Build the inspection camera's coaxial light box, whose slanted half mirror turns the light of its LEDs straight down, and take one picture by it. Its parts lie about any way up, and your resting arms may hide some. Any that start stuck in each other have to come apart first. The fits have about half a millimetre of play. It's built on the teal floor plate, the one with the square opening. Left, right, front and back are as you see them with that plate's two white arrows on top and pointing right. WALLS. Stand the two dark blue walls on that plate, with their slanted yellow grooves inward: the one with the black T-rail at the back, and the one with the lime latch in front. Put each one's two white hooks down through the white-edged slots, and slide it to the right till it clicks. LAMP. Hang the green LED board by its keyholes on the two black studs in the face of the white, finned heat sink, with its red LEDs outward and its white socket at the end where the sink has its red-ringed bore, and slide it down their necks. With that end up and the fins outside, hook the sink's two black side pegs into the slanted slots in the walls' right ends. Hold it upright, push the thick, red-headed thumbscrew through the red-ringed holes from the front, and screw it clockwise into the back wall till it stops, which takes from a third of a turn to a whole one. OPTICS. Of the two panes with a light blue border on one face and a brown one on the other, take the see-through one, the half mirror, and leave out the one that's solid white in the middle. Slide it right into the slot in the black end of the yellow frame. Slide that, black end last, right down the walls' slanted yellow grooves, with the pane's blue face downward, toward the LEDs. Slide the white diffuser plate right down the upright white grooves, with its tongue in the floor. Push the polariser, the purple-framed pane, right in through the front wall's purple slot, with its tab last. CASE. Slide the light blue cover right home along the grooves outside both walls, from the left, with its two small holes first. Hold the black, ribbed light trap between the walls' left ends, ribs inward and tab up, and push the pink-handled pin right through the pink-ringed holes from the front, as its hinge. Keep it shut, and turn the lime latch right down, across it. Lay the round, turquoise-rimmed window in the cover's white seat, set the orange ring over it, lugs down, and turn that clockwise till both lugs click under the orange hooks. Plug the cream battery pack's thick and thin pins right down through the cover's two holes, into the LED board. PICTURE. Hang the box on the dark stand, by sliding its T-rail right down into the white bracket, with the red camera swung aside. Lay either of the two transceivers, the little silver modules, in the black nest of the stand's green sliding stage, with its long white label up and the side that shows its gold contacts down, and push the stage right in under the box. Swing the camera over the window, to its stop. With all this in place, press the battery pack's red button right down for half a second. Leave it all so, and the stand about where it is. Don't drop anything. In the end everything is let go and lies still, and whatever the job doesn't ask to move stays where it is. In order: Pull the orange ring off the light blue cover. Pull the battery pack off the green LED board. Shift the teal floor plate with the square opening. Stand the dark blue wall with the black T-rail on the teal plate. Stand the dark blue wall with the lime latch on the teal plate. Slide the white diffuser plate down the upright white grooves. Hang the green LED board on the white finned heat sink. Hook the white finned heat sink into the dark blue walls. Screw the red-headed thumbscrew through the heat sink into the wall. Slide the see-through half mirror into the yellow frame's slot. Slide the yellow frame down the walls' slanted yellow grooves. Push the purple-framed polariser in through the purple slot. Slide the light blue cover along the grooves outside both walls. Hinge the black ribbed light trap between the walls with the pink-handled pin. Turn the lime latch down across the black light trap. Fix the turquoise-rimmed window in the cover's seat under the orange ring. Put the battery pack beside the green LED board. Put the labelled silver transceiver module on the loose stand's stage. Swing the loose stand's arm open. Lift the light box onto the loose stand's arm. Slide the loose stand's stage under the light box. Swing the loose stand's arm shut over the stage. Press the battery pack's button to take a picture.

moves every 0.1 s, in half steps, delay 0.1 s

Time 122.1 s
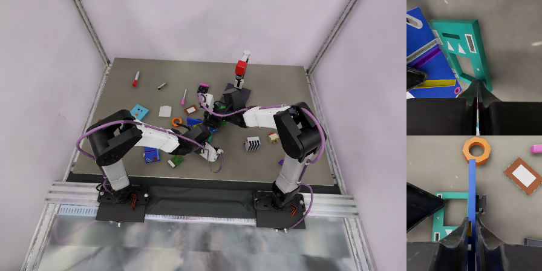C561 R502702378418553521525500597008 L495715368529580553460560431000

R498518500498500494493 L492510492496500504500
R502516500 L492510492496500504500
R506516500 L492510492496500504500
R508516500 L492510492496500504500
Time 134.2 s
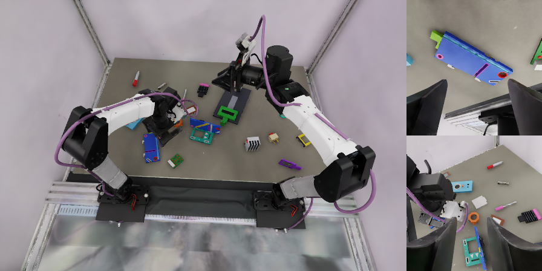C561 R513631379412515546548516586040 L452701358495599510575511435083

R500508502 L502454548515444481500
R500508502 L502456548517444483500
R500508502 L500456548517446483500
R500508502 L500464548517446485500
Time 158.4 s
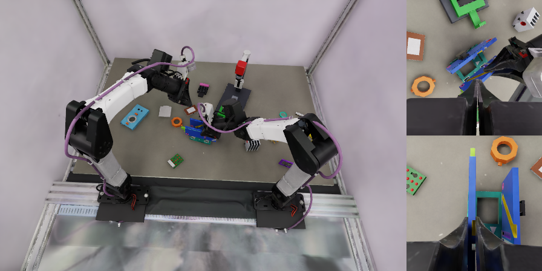C561 R501700364418553521526502596008 L492675383574566513552457426000

R496494498 L521552487503562484500
R498496500 L523548487503558478500
L524540491503550476500
L522528491503542476500
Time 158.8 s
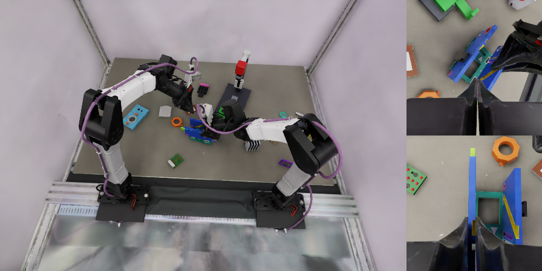C561 R500700364418553521526501597008 L494687382577563493529456415000

L516506491501530480500
L516498493501524480500
L516496495499520480500
L514502495497518480500
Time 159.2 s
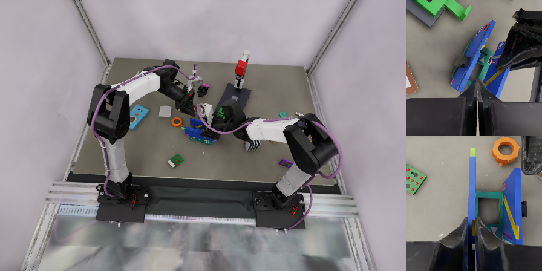C561 R500700364418553521526501597008 L496690382580558485515457411000

L512508493495516482500
L512506493495514484500
L512502493495514484500
L512500493493514484500
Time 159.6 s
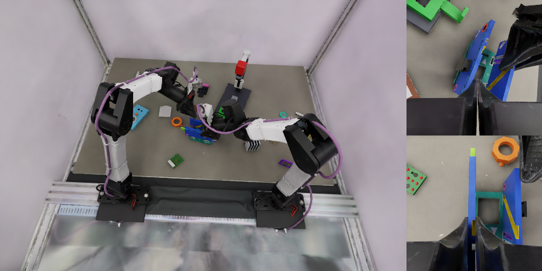C561 R500700364418553521526501597008 L497694382582555481507458410000

L510498494493510484500
L508494494491508488500
L506488492492504490500
L506486490492504492500
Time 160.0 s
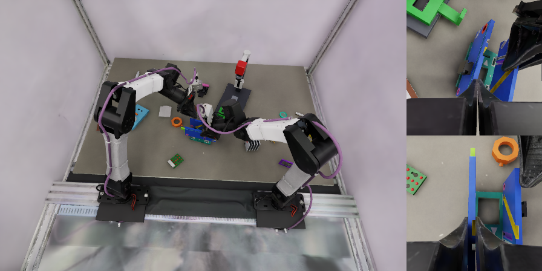C561 R500700364418553521526501597008 L497695383582552478502458409000

L506488490490502492500
L506488492490502492500
L506490494492502494500
L504492496494500496500
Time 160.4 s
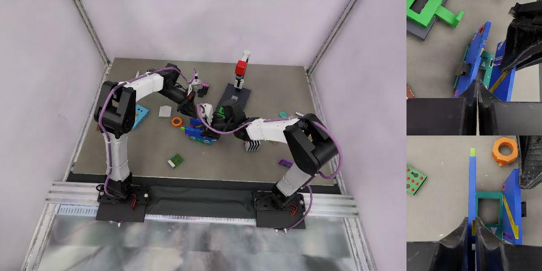C561 R500700364418552521526501597008 L498694382583550476500456410000

L500496496
hold
hold
hold
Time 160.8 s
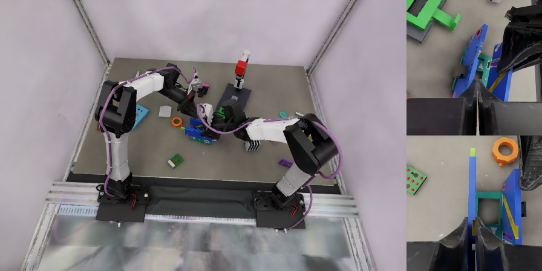C561 R500700364418552521526501597008 L498693382584548475499455411000

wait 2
R498502500500502500493 L500508498
R496504500500504500493 L500516500500502500500
R496504500 L500516500
R496506500500506500493 L500522500
R494508500500508500493 L500526500500504500500
R496508500500508500493 L500528500
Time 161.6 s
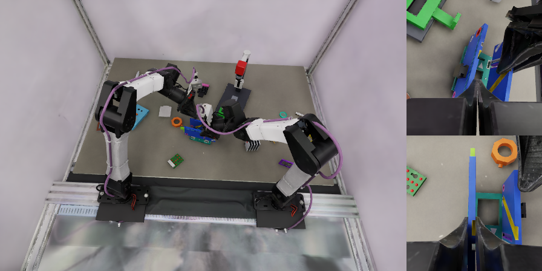C561 R500700364418552522527500596008 L498694381584548475499454411000

R496508500500506500493 L500530500
R498506502 L500530502502506500500
R500506502 L500526502504506500500
R500506502 L500524502
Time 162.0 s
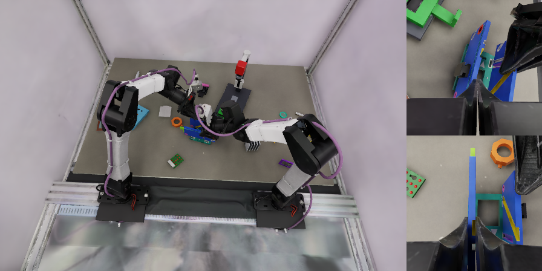C561 R499700364418552524528500596008 L498697381583548473498454411000

R500508500 L500516502
R500508500 L500512502
R500506500 L500512502
R498506500 L500512502
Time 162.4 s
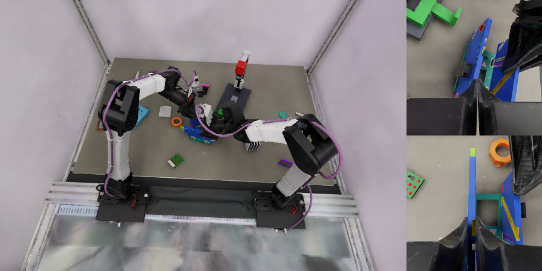C561 R499700364418552525529500596008 L498698381583548473497455411000

R500506500 L500510500
R500506498 L500510502
R500506498 L500510502
R500506498 L498510502
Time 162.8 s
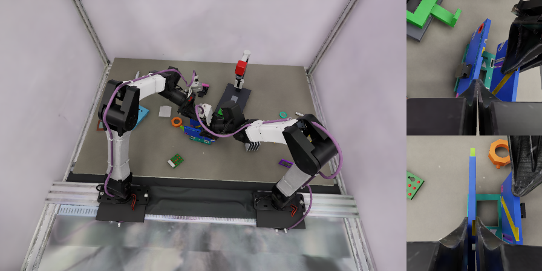C561 R499700364418552525529500596008 L498698381584547472496455411000

R500506498 L498510502
R500506498 L498510502
R502506500 L498510500
R502504500 L498510500
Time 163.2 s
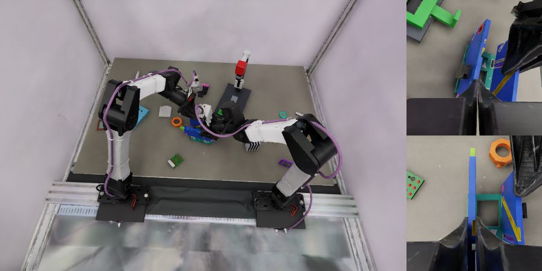C561 R499700364418552525529500596008 L499698382584547472495455411000

L498510500
L498510500
L498510500
R500504500 L498510500
R500510500 L498510500
R500508500 L498508500
R500506500 L498508500
